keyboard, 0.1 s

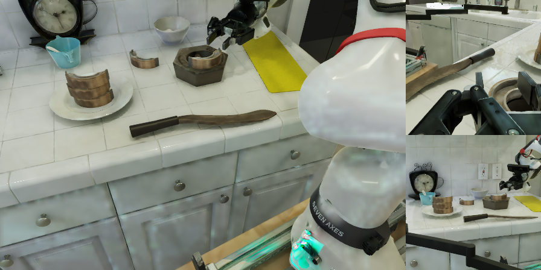R 44 390 782, -52 14 -84, -85 -2 52, 46. Camera 714, 1 69 73, 100 -1 0

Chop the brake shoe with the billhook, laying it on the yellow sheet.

-
